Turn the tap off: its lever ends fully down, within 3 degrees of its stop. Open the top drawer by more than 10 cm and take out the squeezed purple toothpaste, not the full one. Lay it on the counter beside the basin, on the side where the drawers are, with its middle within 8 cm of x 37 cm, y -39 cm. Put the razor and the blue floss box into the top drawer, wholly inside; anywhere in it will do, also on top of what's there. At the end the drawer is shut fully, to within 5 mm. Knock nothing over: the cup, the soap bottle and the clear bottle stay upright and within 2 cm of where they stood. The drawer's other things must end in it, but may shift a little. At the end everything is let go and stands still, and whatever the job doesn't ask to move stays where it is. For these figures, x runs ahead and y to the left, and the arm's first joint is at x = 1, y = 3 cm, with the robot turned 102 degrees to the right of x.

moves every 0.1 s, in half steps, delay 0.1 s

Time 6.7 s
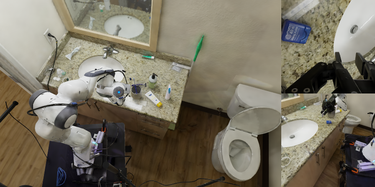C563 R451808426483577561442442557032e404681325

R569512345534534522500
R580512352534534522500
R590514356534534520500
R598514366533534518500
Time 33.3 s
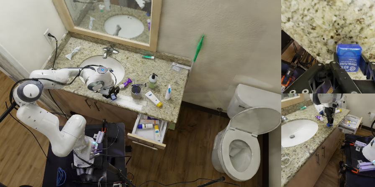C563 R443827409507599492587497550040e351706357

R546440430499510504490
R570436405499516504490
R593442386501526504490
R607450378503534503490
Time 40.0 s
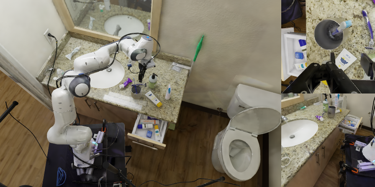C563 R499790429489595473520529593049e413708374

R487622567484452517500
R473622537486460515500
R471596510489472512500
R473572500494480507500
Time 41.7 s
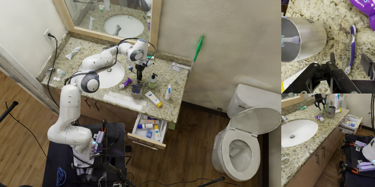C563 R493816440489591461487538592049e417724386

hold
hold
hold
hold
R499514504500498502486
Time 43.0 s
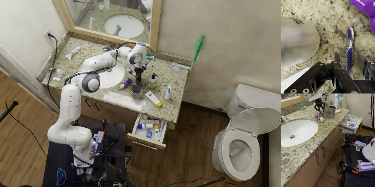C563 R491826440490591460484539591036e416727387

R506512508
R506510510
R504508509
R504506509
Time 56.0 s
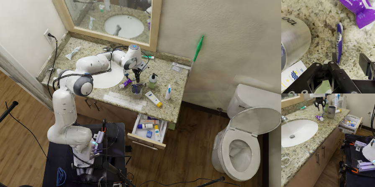C563 R491819444504599486487514598044e411706374

R504556499500492500500
R506562499500494502500
R508564502500494502500
R509550504502494502500
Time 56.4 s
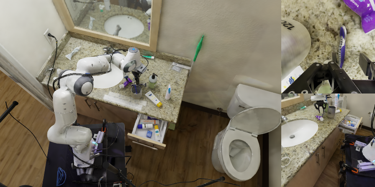C563 R491824443505599486486515598044e411707375

R510536508502494502500
R510522510503496505500
R508516510503496505500
R508514512503496505500
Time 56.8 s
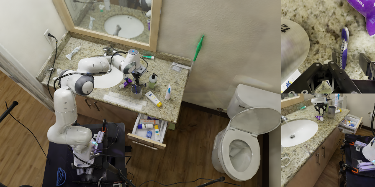C563 R491828442505599485485516598044e411709376

R508514512503496505500
R508512512
R508510512
R506506510
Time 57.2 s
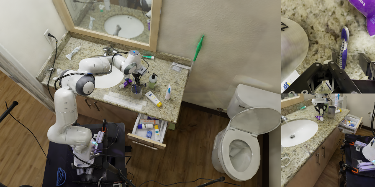C563 R491829442504599486484514598044e412709376

R503504507
R501500504
hold
hold
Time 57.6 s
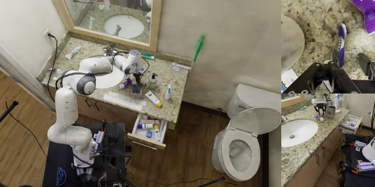C563 R492830444504599487483514598044e413710377

R497498497
R497498495
R497498495
R497498495
R497498495
R497498495
R497498495
R498498498
hold
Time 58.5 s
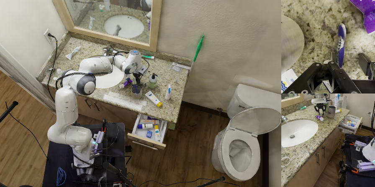C563 R492830444504599486483514598044e413711377

hold
hold
R498498498500500500460
R498498498500500500460
R498498498500500500460
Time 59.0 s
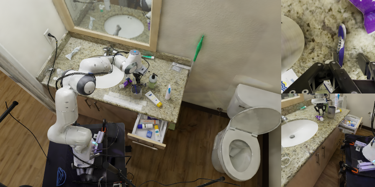C563 R492830444504599486483514598035e413710377

R498498498500500500470
R500498498500500500480
R500498498500500500488
R500498498500500500488
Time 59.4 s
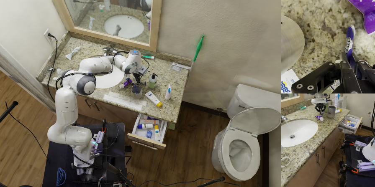C563 R492830444503599486483514598012e413710377

R500498498500500500488
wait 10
R497478503
R498454510
R496430518
R499412522
R499416522
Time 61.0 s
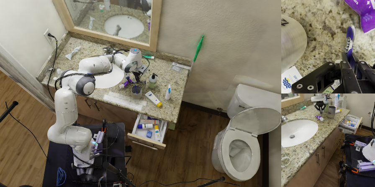C563 R491824444502599487483513598012e413708375

R499426522
R502442519497502495490
R502450517497504495490
R502446517497504493490
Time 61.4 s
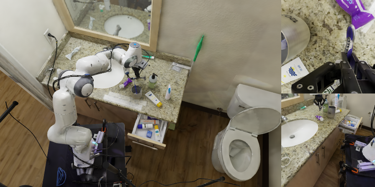C563 R490813447501599488482512598012e412705372

R502438519495504493490
R500418516497504495490
R498402516497504495490
R502374502497504495490
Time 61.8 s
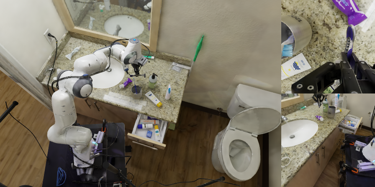C563 R490804448501599488482512598012e412703370

R505352487499504496490
R521352451499506496490
R536360420501506496490
R553404383501508496490
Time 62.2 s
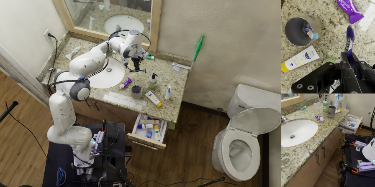C563 R491783444501599488483512598012e411697363

R562446360500506498490
R559508345
R552552342502500500490
R541590353
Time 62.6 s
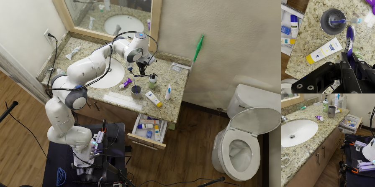C563 R502773423501599487489513599012e412690352

R531610363505500497490
R521622371507500497490
R514624374507498497490
R510622373507498495490
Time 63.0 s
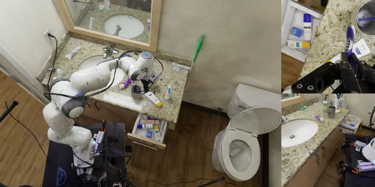C563 R507789400499599487491512599012e413687342

R508620373507498495490
R503616369505498495490
R501612369505498495490
R497610368506498493490
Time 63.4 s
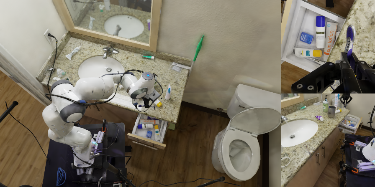C563 R507808379498599488492511599012e415686338

R497610368506498493490
R497614374506498493490
R500620381505498495490
R506620407501498494490
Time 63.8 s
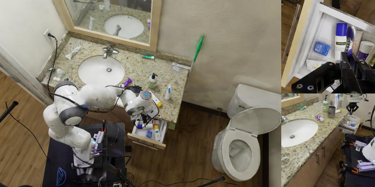C563 R504825359497600491492509599012e418686336

R514618429498496491490
R521606462496496491490
R525594481495496493490
R528584492495498493490
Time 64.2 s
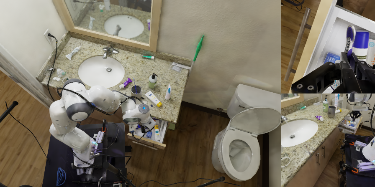C563 R502841348497600493492507599012e424691343

R531578497495498493490
R535572498497498493490
R535568498497498493490
R536550496497498493490
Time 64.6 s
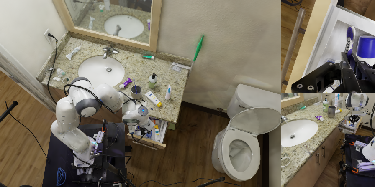C563 R501851348498600492492508599012e430696349

R530536496497498495490
R531522497497498493490
R533514501499498494490
R531510501499498494490
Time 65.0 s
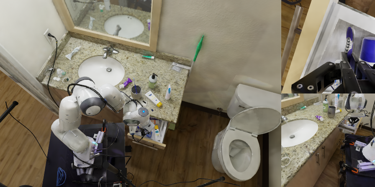C563 R501855348497600491492509599012e433699351

R531510499499500494490
R525510497
R517508498
R509506498
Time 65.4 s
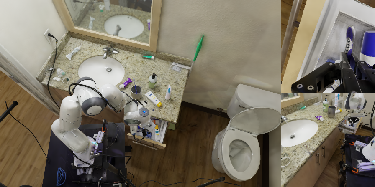C563 R505856347500600491492509599012e435700352

hold
hold
hold
R498496502
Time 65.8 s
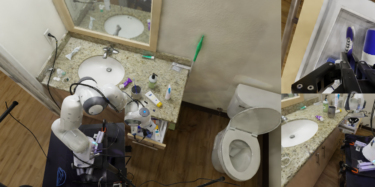C563 R506857347500600490492510599012e436701353

R498496502
R498496502
R498496502
R498496502
R498496502
R498496502
R498496502502500500514
R498496502502500500510
R498496502502500500510
R498496502
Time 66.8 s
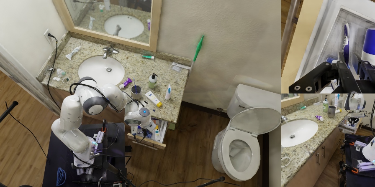C563 R506856347500600490492510599021e435701352

R496470499
R496444499
R496402489505504505500
R495368478510508508500
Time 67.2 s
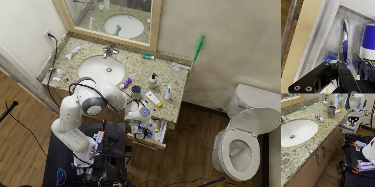C563 R507853348501600492491509599022e434699350

R490364442521518515500
R484372408529526519500
R479418364537532525500
R477458335541534526500
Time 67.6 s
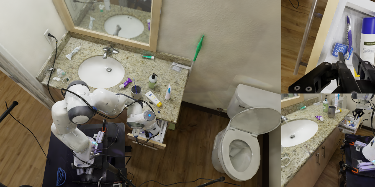C563 R509835339496600502500498600022e427690337

R482524334543534526500
R493572347541532526500
R507612387532524523500
R518642418521518523500
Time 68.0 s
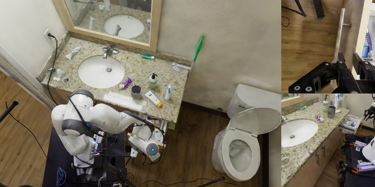C563 R506834315489595529520473594022e431690326

R520650457508508520500
R517644481502502517500
R518616510497498512500
R520588529498498510500
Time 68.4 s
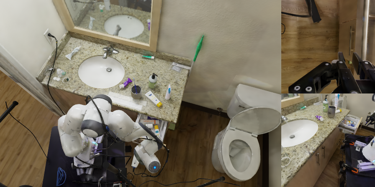C563 R507851307485591538528467590022e448702327

R528556549505498503500
R533536563513500499500
R538526586524500495500
R544520614534500493500
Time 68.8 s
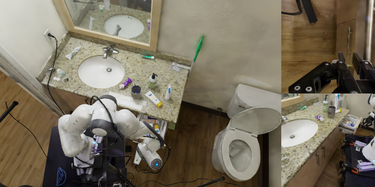C563 R509859315485590541527464589022e454708329

R551516640543500491500
R555514656547498490500
R558512663549498491500
R558510663551498491500
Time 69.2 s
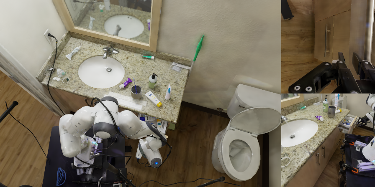C563 R515860333491581558524446580022e457711327

R557510658547498492500
R556508654543498493500
R548508632530498496500
R543506612518498500500
